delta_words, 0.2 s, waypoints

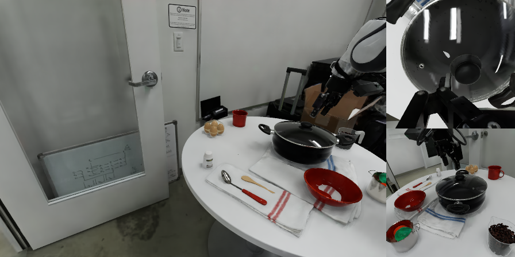R 506 292 699, -16 97 17, -87 -6 -48, 70. Camera 500, 1 46 89, 100 -1 0

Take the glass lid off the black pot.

R left 5 down 11 away 18 tipaway 2 cw 3 tipright 2 close 1
